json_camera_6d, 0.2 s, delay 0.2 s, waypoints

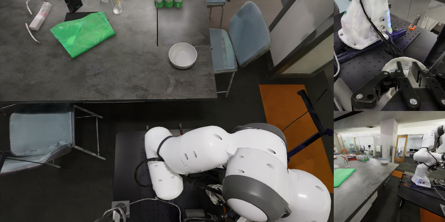R 241 388 782, -55 -41 73, 74 -64 20, 25. Camera 903, 0 -31 -95
{"arm": {"position": [0.241, 0.388, 0.782], "rotation": [-0.383, -0.652, -0.654, 0.743, -0.638, 0.201], "gripper": 0.025}}

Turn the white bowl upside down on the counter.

{"arm": {"position": [0.263, 0.372, 0.725], "rotation": [-0.385, -0.655, -0.650, 0.737, -0.642, 0.211], "gripper": 0.031}}
